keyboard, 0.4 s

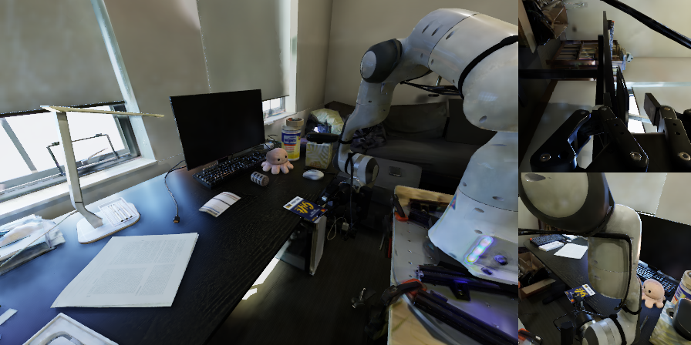R 203 444 583, -80 0 -60, 0 -100 0, 45. Camera 452, -2 44 90, 100 5 0

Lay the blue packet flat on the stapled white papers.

> r1 w1 x40
